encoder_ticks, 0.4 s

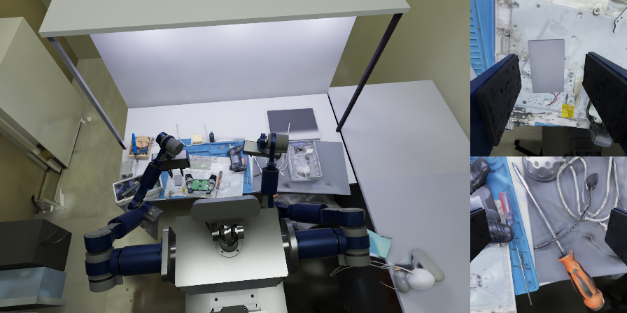R joints -64 125 83 -110 -45 115 4, 462 -173 161, 35 -10 -93, -26 -97 0, 86. L joints -124 -98 124 -90 -15 122 -43, 456 231 55, -1 0 -100, 4 -100 0, 45. Camera -172 -12 1258, 50 -3 -86, -9 -100 -1
1321,3472,2996,794,1541,3357,2096,86,640,928,3464,1027,1879,3435,1554,45

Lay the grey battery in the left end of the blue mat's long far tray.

1321,3472,2996,794,1541,3357,2096,86,654,933,3472,1037,1886,3414,1559,44
